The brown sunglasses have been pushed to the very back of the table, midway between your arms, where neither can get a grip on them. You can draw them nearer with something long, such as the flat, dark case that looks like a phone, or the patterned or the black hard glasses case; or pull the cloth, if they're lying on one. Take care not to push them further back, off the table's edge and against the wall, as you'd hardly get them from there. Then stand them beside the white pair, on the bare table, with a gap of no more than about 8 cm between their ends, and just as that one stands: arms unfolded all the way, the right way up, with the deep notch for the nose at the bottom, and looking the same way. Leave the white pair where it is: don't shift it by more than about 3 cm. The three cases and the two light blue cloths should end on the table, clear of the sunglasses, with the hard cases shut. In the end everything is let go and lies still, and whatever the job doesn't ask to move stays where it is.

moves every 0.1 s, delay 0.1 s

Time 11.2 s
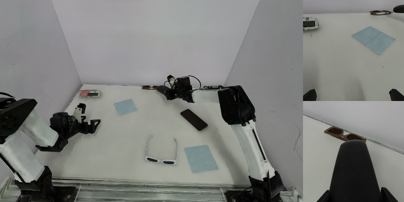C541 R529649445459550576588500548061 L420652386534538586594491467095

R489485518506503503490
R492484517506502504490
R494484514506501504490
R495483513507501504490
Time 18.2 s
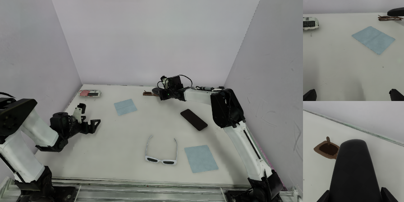C541 R520652446464557574590500544061 L420652386534538586594491467095

R501508498
R501508498
R501507498
R501507498
R501507498
R501507498
R501506498
R501506498
R501506499
R501506499
R501506499
R500505499
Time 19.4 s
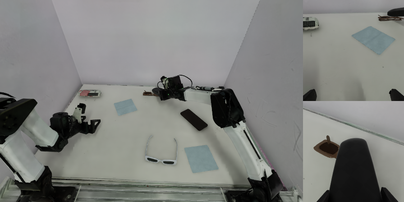C541 R520652445464558573590500545061 L420652386534538586594491467095

R500504499
R500504499
R501504500
R501503491497500498490
R502502483495499497490
R503501473492498495490
R505496465490498494490
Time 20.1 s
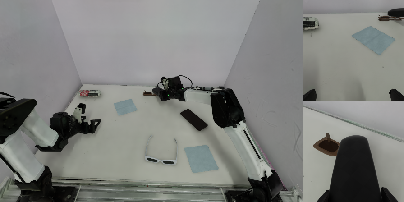C541 R521655443464561571589500545061 L420652386534538586594491467095

R501480462492497496490
R497468459494496497490
R496469456497495499490
R495469458501495501490
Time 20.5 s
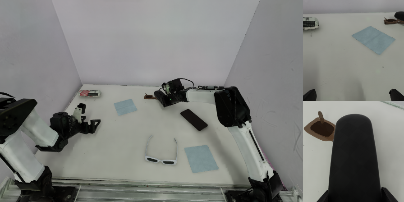C541 R525659431469574560589499546061 L420652386534538586594491467095

R494469460505495503490
R491468464507495505490
R489466467509495507490
R487463470511495508490
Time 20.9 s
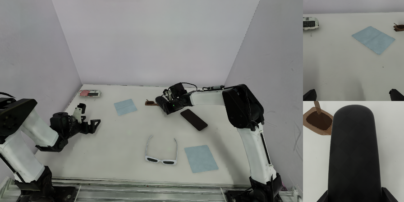C541 R528660414471580553587498550061 L420652386534538586594491467095

R486461471512495509490
R484458472513495510490
R483456474513496510490
R482454475514496511490
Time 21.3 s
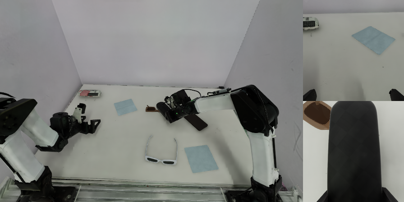C541 R531661399471582550585498553061 L420652386534538586594491467095

R481452480514496512490
R481451484515497513490
R480444496516498513490
R478438505516499514490
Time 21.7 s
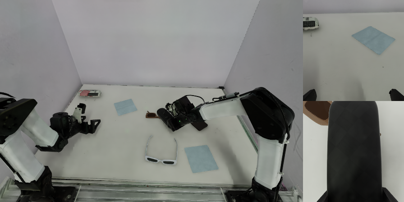C541 R532662387470583547582498557061 L420652386534538586594491467095

R479428515517500515490
R478430521518500516490
R477431525519501516490
R473433529521501518490
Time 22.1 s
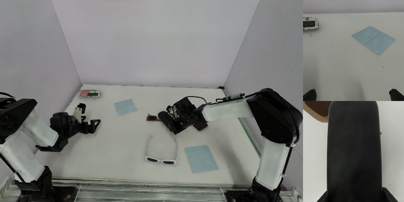C541 R534661380473586542582497558060 L420652386534538586594491467095

R472434531522501518490
R471433531522501518490
R471434531522501518490
R472435532522501518490
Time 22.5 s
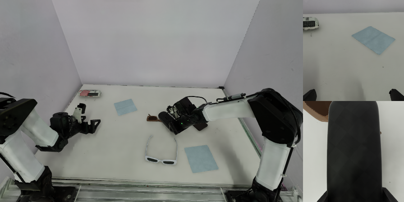C541 R534660380473587542582497558060 L420652386534538586594491467095

R472437533522501518490
R477436533521501517490
R489438532522505517490
R503441530524509517490
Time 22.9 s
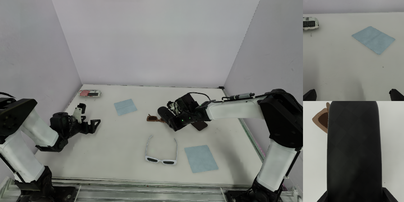C541 R532651381468582548582498557060 L420652386534538586594491467095

R504454527521509515490
R502469523516507512490
R497482523512504509490
R494488520510503508490
